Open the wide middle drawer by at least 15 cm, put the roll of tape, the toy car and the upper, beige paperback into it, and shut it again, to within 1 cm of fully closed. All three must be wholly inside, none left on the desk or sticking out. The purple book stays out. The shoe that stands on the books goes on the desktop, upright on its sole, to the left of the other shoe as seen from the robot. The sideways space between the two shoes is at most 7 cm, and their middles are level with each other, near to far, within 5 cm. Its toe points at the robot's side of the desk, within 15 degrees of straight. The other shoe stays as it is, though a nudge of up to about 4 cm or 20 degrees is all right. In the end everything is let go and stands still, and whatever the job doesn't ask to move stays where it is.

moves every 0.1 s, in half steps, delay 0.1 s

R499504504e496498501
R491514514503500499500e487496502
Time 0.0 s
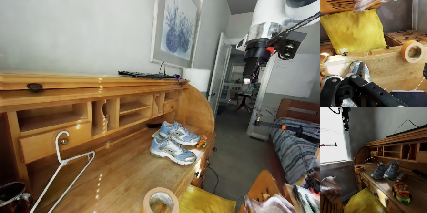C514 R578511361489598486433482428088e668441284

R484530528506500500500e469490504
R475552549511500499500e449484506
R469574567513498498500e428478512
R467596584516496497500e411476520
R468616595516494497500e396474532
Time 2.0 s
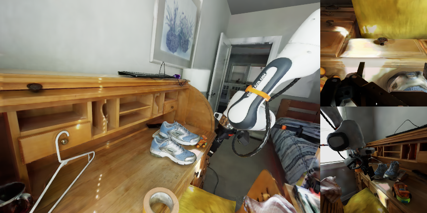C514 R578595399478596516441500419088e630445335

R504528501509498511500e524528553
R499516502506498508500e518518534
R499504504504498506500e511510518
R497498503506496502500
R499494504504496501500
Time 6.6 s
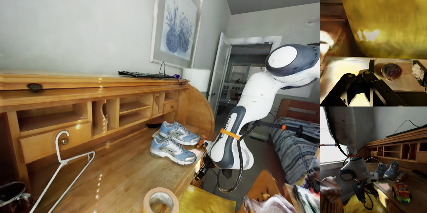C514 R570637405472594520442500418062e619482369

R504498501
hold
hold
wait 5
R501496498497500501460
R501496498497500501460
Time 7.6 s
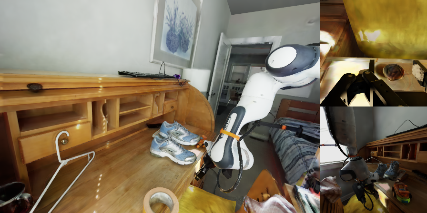C514 R570637405473594520442501419060e619483369

R499498497497500501460
R498498495497500501460
R498498495500500500463
R500498500500500500467
R500498500500500500467
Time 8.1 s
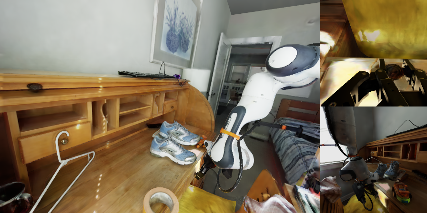C514 R570637405472594520442500419033e620482369

R500498500500500500467
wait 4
R520498486495500496490
R539498471492500491490
R559498457490500486490
R579498442487500483490
R593498432484500480490
R598498428484500478490
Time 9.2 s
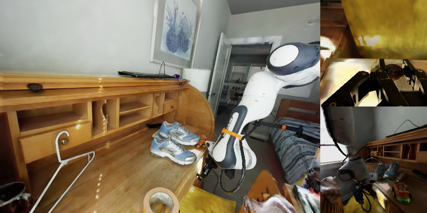C514 R574637402475595518442500419033e620481368

R600498429483500475490
R598500428485500476490
R598500430485500476490
R595500431485500476490
R595500431485500476490
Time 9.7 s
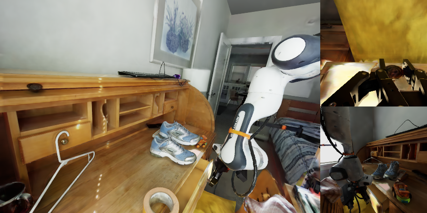C514 R587637393484598511442499419033e620475365

R596500429485500476490
R593500432484500478490
R586500439486500480490
R576500445487500481490
R559500457490498486490
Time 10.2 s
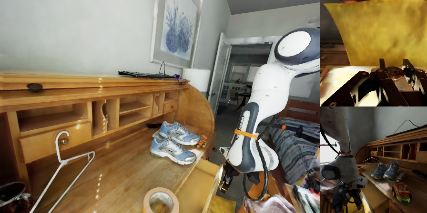C514 R598637384493600505441500419033e618471362

R553500463492498487490
R547500467492498487490
R544500469491500489490
R543500468491500489490
R542500470493500489490
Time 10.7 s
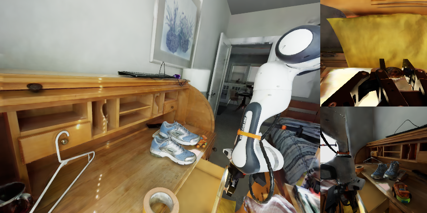C514 R603637381497600502441500419033e617470360

R542500470493500489490
R542500470493500489490
R539500473493500489490
R534500476494500492490
R528500480494500492490
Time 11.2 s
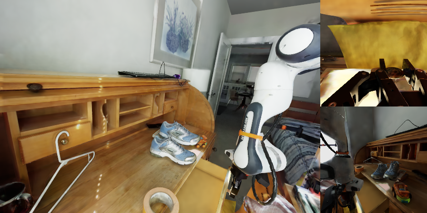C514 R606637379499600500441500419033e616469360

R525500481494500492490
R525502483494500492490
R523502482496500492490
R520502486496500494490
R517502489
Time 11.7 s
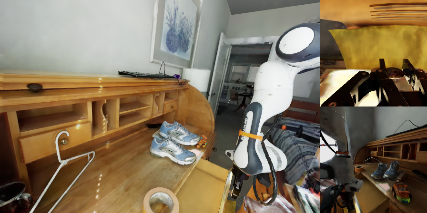C514 R608637377502600499441500419033e615469359

R509502492
R503502497
hold
hold
R497502503
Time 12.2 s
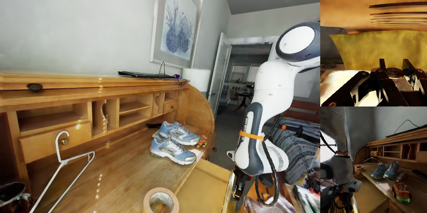C514 R610637376503600498441500419033e615468358

R497502503
R497502503
R497502503
R497502503
R497502503
R497502503
R497502503500498500518
R497502503500498500518
R497502503502498501518
R495500509504500501511
R492498510
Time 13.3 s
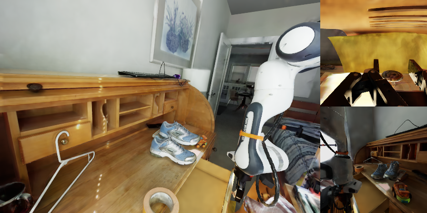C514 R611637375504600496442499419051e615468358

R492498510
R493500508
R494500506
R495500502
R496500501
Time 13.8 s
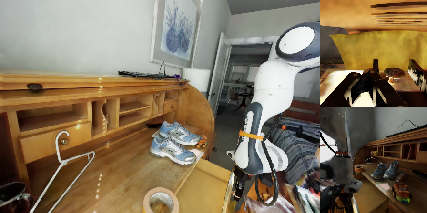C514 R610637376503600497442500419051e615468358

R496502499
R497502497
R497456497
R499408497
R495364496
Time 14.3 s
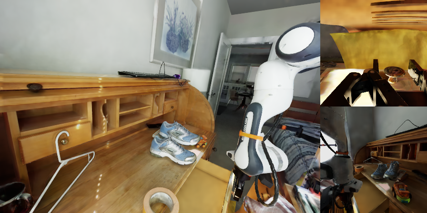C514 R610637377503600498442500418051e615467356

R495328490
R495354484
R469358466
R449368451497504503500
R435388444
